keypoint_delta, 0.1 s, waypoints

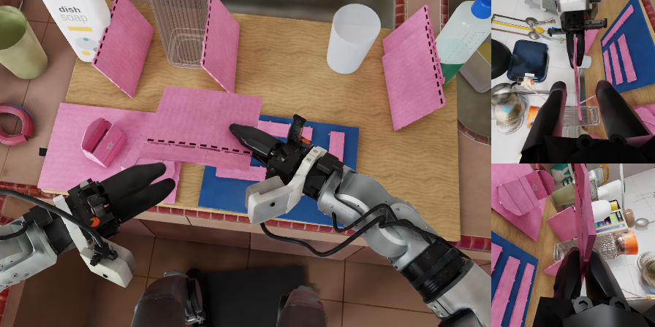R -10 545 228, -82 13 56, 7 -95 31, 3. L -106 524 159, 82 18 54, -4 96 -26, 34. Camera 698, 0 95 32, 100 0 0

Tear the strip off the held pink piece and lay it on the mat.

R501503500498493500497502496 L501499500502503496502494499
